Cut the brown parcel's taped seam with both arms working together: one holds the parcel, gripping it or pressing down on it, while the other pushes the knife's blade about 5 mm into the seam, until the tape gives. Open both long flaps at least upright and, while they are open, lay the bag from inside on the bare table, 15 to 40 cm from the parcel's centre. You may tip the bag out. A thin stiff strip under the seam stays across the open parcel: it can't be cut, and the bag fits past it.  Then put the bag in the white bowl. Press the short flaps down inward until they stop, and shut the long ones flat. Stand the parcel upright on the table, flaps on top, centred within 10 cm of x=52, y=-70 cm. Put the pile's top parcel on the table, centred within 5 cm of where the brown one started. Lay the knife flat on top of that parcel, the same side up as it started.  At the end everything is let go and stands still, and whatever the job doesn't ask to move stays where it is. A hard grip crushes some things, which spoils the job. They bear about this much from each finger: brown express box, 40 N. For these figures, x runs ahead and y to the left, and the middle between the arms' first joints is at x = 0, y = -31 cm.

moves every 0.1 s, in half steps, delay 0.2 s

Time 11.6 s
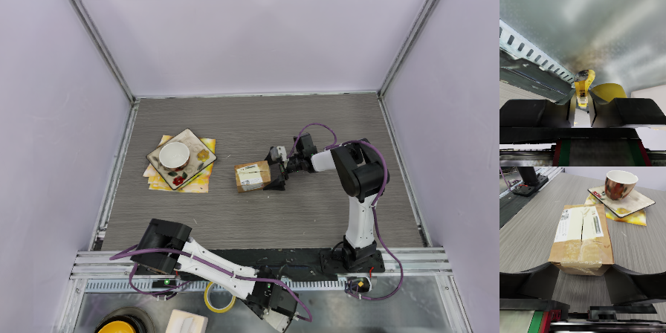C559 R506723371404521482480492598087 L495726275498600499438498422024

R499494507 L508472497
R500494508504504501500 L511474497
R500494506 L514474497498502493490
R500496503 L515474495498502493490
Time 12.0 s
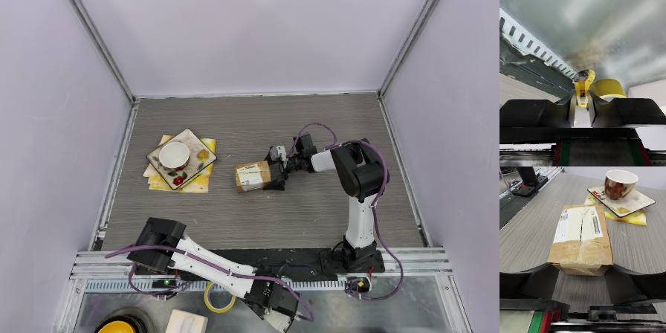C559 R506722371404522483481492598087 L496723275498600499438498422024

R501496501 L515476495498502493490
R500494503 L513480495500500494490
R501494501 L506488500
R500494500 L500498500
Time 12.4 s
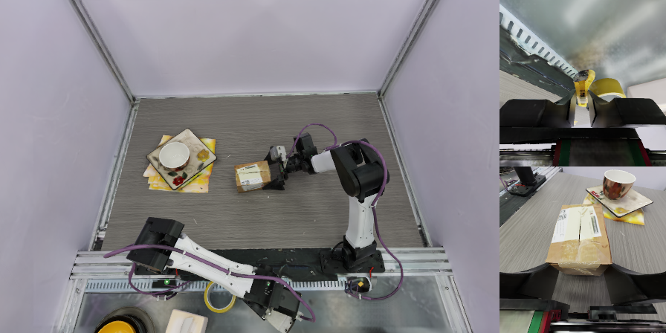C559 R506723372404521484482491598087 L497721274500600498437499422024

R501494499
R501496499
hold
hold
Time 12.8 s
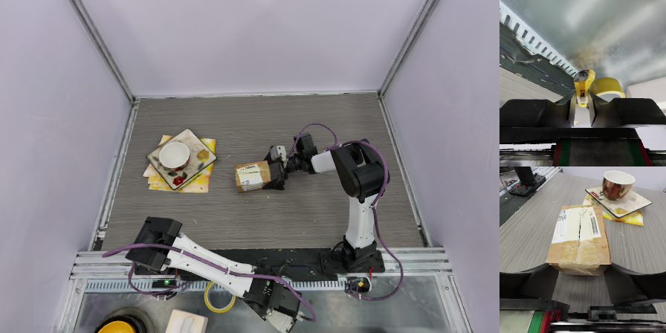C559 R506722372404521484482491598087 L497720274500600498437499422024

hold
hold
R499502499500500500460 L519498512502494489490
R499502499500500500460 L536496523505488477490
R500502497499500499460 L556486549508476461490
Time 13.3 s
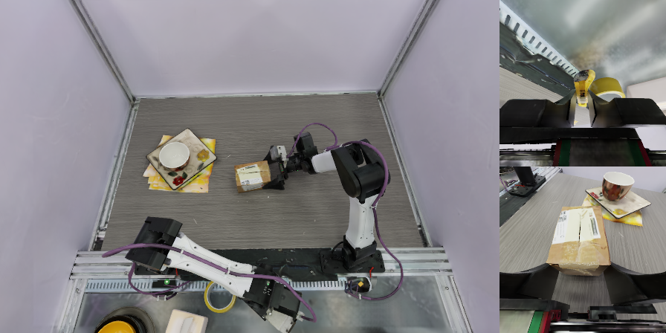C559 R506722372404521484482490598084 L497720274501600498437499422024

R501502499499500499460 L571476574509464446490
R499494507500502500460 L574468603513450436490
R496486516501506499490 L574460620516442430490
R494470538507522501490 L570452627517438426490
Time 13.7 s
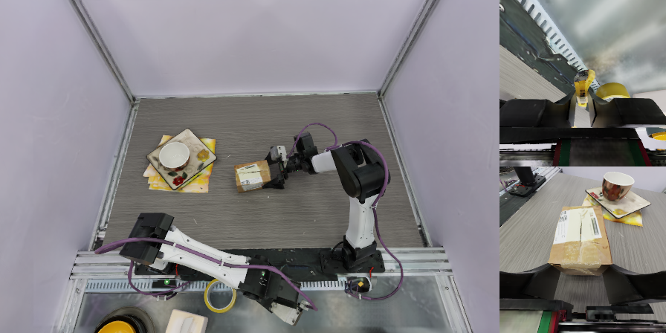C559 R506722372404521484482490598081 L504717280517598502447511416024

R493454561514536502490 L565448633517436423490
R499460551513560504490 L552438638517434423490
R503468535509578505490 L544430638518432421490
R499480504502576507490 L530420639519432420490
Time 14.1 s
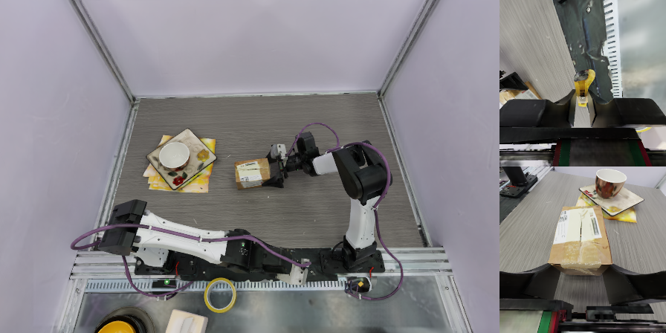C559 R506721375403523494492490599081 L511710299545587518480530407024

R491480498505568510490 L515416637519432420490
R491488510503550508490 L497410636518430419490
R495496520503536508490 L486404636518430419490
R500500530503524506490 L476398635518430416490
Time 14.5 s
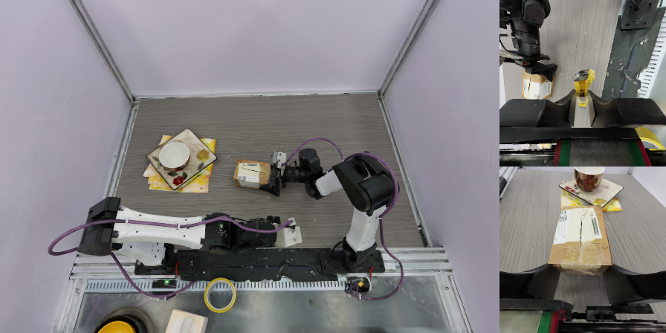C559 R506721370406525522520491598081 L512699318562566542521538410023

R500504527503516506490 L469396634519430414490
R499504521503510503490 L463394635521430416490
R499504516503508503490 L457392635521430416490
R498502514503506503490 L450396631522434420490
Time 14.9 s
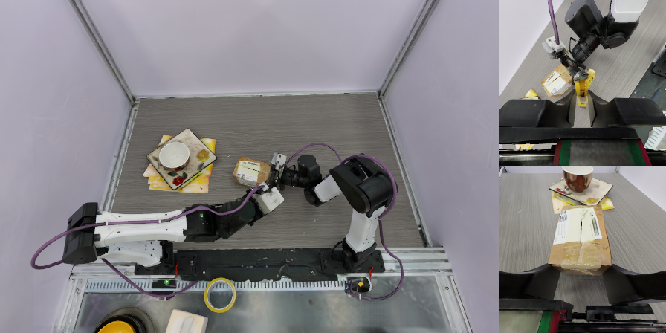C559 R506721371408524531530491595081 L507687338563539568561530427023

R499502513503506503490 L440402624522438423490
R499502513503506503490 L458426611520452437490
R499502513503504503490 L477448601516462450490
R499502510 L514480591511478467490
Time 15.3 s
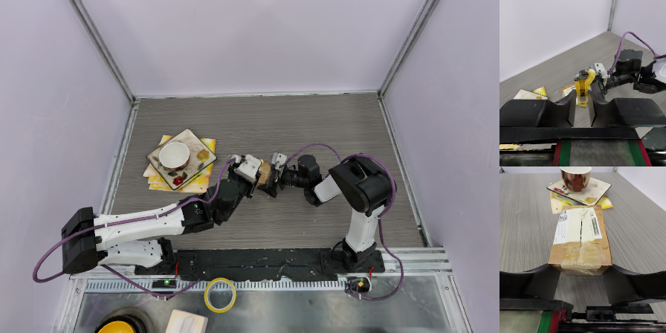C559 R506722372408524533531491595081 L499673357546513588588511453023

R499500507 L539498585508486480490
R499500504 L545494566509494481490
L543484551510498480490
L528490529510500480490
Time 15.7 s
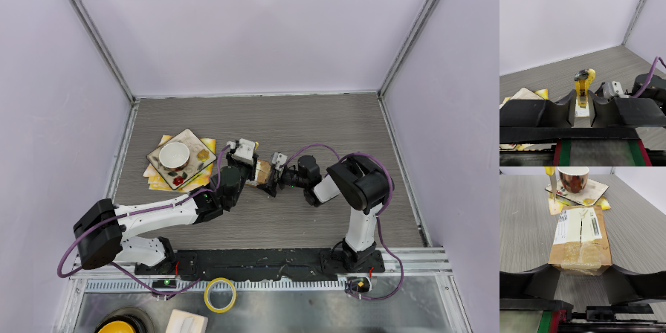C559 R506722372409522534533490594081 L499675371533508594594504467023

L520496516509500481490
L516504509508502486490
L512514505505502488490
L509520502504502493490
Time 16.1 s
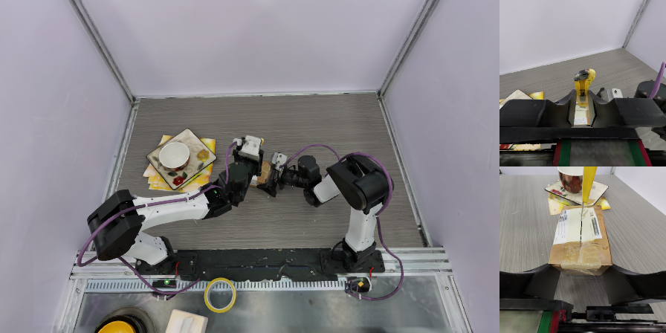C559 R506722373409522534533490594081 L503677375532505595595502468023

L504526501
L504522501
L504516501
L504512501
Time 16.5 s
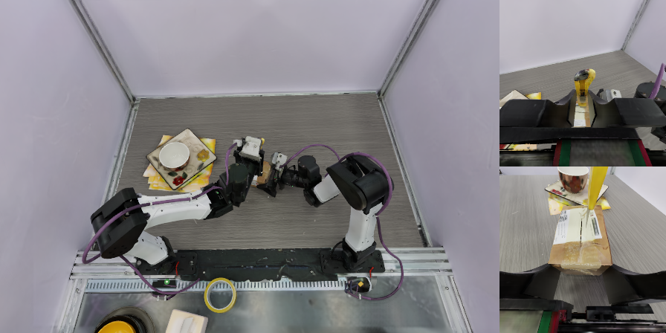C559 R506722373409522534533490594081 L503678375532504595595500468023

L504512501
L503512500
L503512500
L503502500
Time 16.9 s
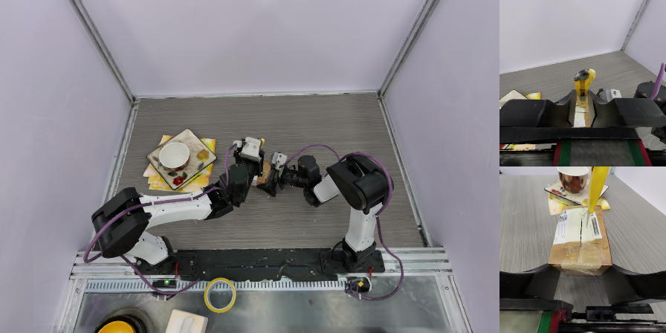C559 R506722373409522534533490594080 L503679375532503595595500468023

L504494501
L503494500
hold
hold
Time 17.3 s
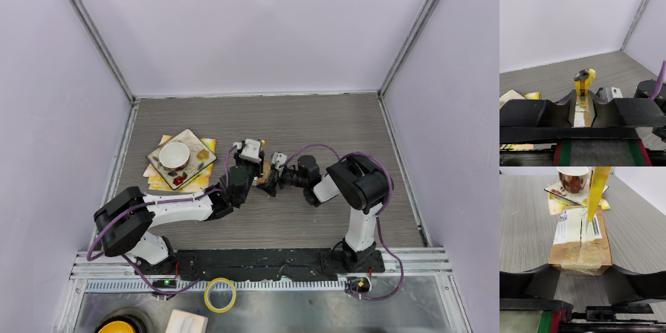C559 R506722373409522534533490594080 L504680375533502594594499467023

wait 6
L501510501
L503516503500498500490
L504524504
L503524506
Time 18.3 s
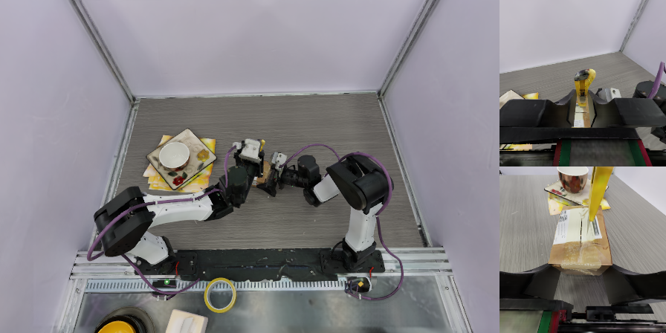C559 R506722373409522534533490594080 L504680375533502594594499467023

L499524501
L494522495503498497490
L484520491
L477524490
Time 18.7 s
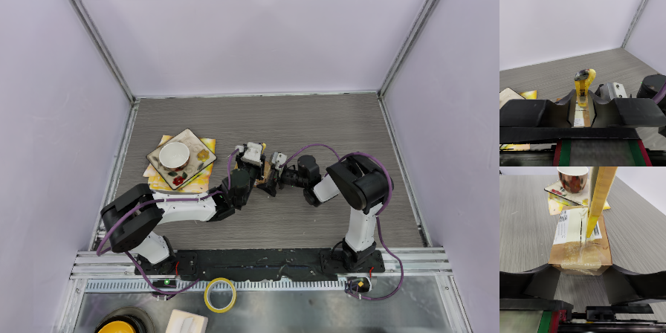C559 R506722373409522534533490594080 L504685375533503594594499467023

L473524491497498506490
L471524493495498509490
L472522495495498512490
L470522497495498512490
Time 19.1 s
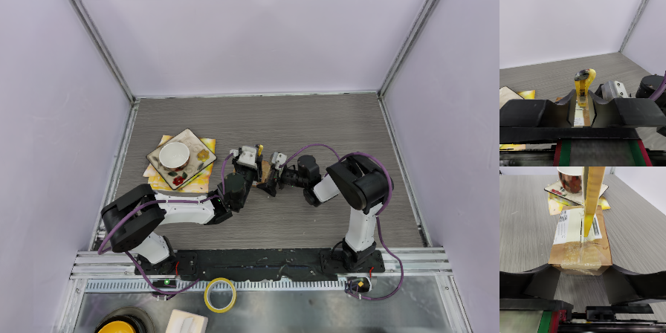C559 R506722373409522534533490594080 L503685374533499594594495467023

L470520500495498512490
L469514498496498510490
L469512498496496510490
L469510498496496510490
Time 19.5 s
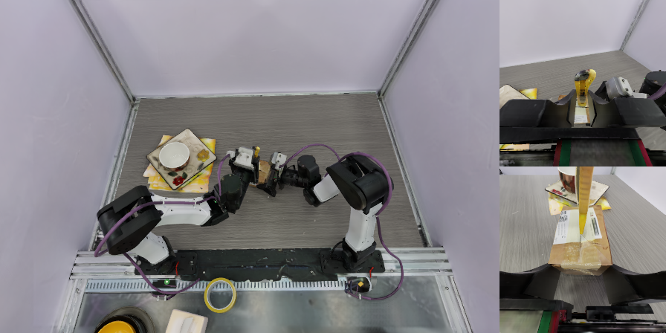C559 R506722373408522534532490594080 L500687374533500594594496467023

L473512497496496510490
L476514497495496512490
L483508501496498510490
R502500504 L490504505496498510490
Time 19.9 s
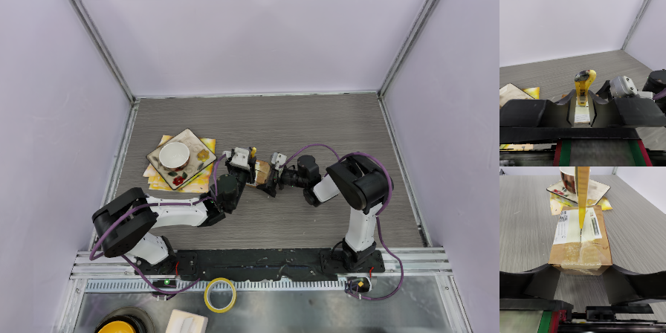C559 R505722372408522532531491595080 L497687374533501594594496467023

R502500504 L492498509498498509490
R502500504 L496490510498496509490
R502500504 L501490514499496507490
R502500504 L504490517499496507490
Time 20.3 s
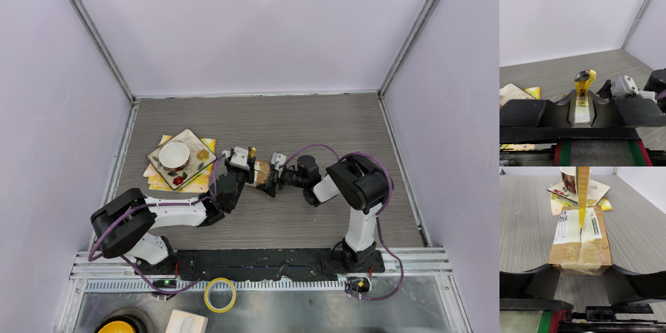C559 R505722372408522532531491595080 L497687374533501594594496467023

L505486518500496506490
L508482521503496503490
L505488515
L503496508
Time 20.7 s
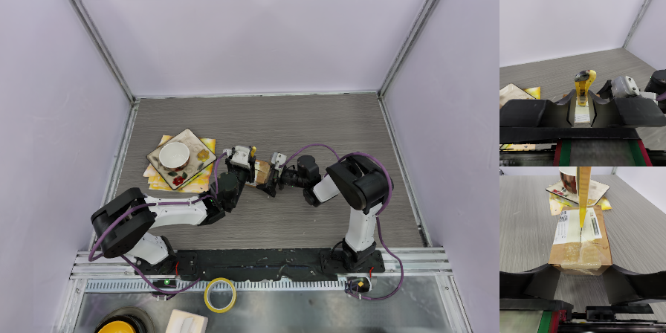C559 R505722372408522533532491594080 L497687375533503594594497467023

L500508503
L499520499502498504490
R498500496 L497524497499498507490
R498500493 L496528496496498510490
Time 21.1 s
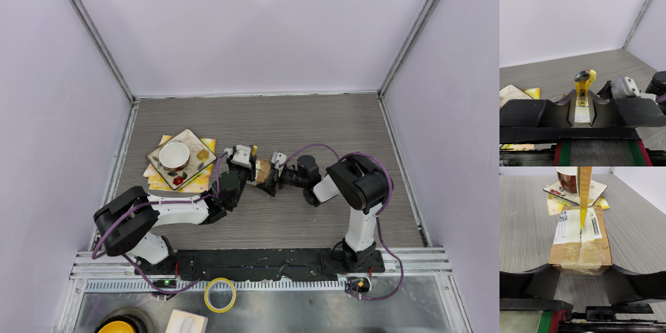C559 R506722373409522535534491594080 L498687375533501594594497467023

R498500493 L496522499495498512490
R498500493 L496516502495498512490
R498500493 L496508502496498510490
R498500493 L497500503498498509490
R498500493 L497500503498498509490
R497500494 L497500503498498509490
R497500494 L497500503498498509490
R498500496 L497500503498498509490
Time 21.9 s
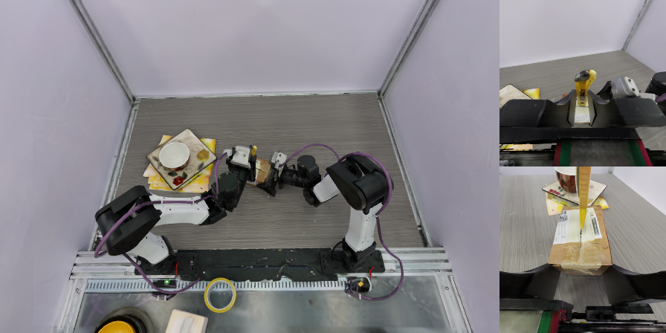C559 R506722373409522536534490593080 L498687375533500594594496467023

R498500496 L497500503496498507490
R498500496 L497500503497498506490
R498500496 L497500503
L496500502
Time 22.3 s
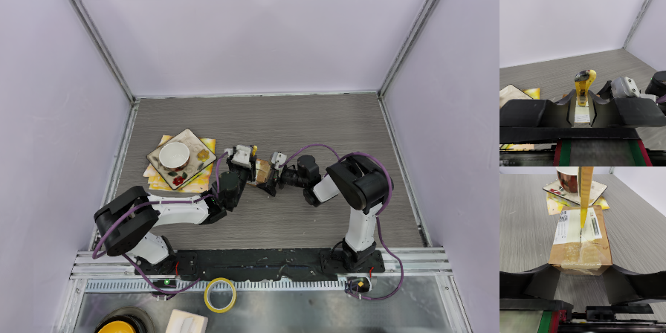C559 R506722373409522535533489594080 L498687375533502594594498467023

hold
hold
hold
hold
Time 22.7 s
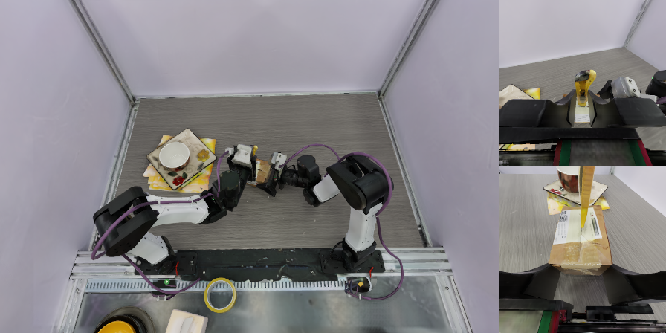C559 R506722373409522535533489594080 L498687375533503594594498467023

R501502501504500498490 L496514499490498502490
R503502506510502495490 L493526496482500502490
R506490514528502490490 L496518499479500502490
R508478524546502485490 L497510503480500501490
R511468532561506481490 L505504507482500502490
R514458540573508480490 L507498510483500501490
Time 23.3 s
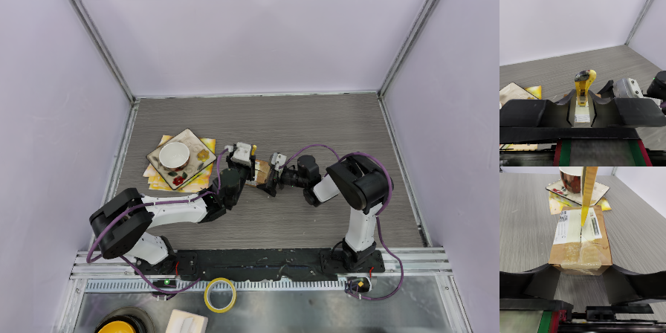C559 R505722373408522533531487594080 L497687376532507594595498468023

R516460539574510479490 L509500511486502501490
R513464536573508480490 L509502511487502499490
R511466532566508485490 L507504507489502498490
R511466532559510486490 L514490505494502492490
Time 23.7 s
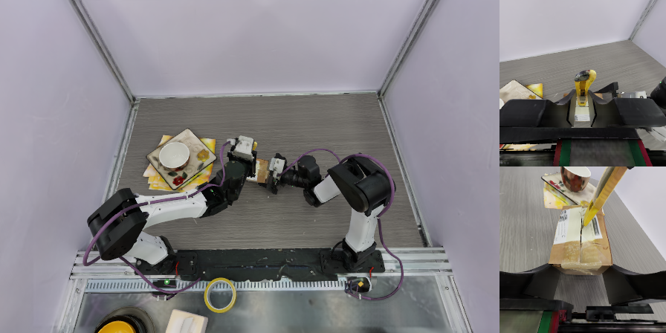C559 R506720375409522536527464589080 L497687377530516594595499470023

R511470529549512491490 L517484505497502489490
R508472527542512493490 L516484506498502487490
R508474524534512496490 L516484504498502487490
R508476524528512499490 L513484501499502486490
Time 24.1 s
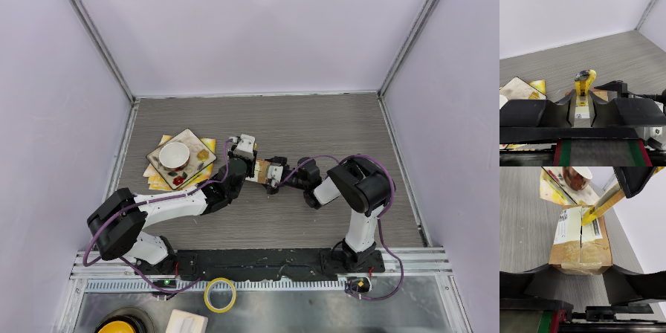C559 R507719376410521539522446581080 L496689377529522593595502470023

R507476522523512499490 L511476497501502487490
R505478521520510502490 L508470491502502489490
R505478521517512502490 L507466487502502489490
R506478520516510504490 L505464483504502490490
